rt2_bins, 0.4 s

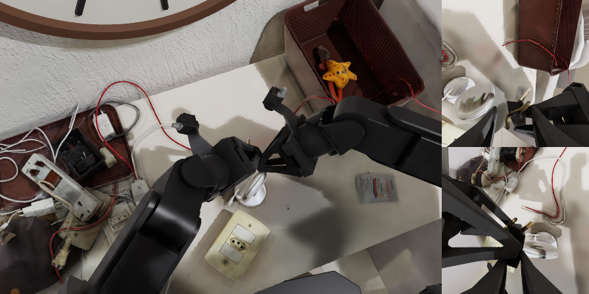R 465 13 169, 1 72 -69, 69 -51 -52, 16. L 478 39 173, 36 -70 -62, 11 -63 77, 41. Base. Camera 238 134 834, 38 -8 -92, -20 -98 0

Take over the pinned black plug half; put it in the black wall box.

0 128 128 128 128 128 128 255 130 127 129 127 128 127 255 128 128 128
